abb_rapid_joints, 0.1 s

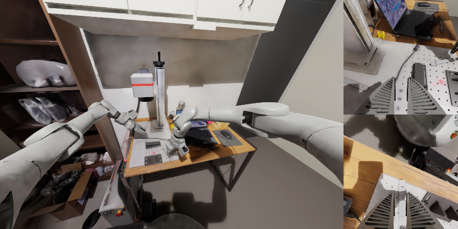R joints 31 -24 -99 -86 -54 51 42, 520 34 48, 20 18 -96, -61 79 2, 27. L joints -9 41 46 -45 -9 13 -77, 677 255 131, 25 -58 -77, -92 -39 0, 27. Base. Camera 43 24 657, 87 1 -50, 1 -100 0
T_ROB_R: MoveAbsJ [31.4,-23.6,-99.1,-85.7,-54.4,51.4,42.0], vmax, fine, tool0;
T_ROB_R: g_MoveTo 27.2;
T_ROB_L: MoveAbsJ [-8.7,41.0,45.8,-44.9,-9.3,12.8,-76.7], vmax, fine, tool0;
T_ROB_L: g_MoveTo 27.4;
Set_base [0.0,0.0,0.0];

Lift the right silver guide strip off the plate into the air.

T_ROB_R: MoveAbsJ [31.4,-23.3,-99.2,-85.2,-54.7,51.4,42.0], vmax, fine, tool0;
T_ROB_R: g_MoveTo 27.5;
T_ROB_L: g_MoveTo 28.1;
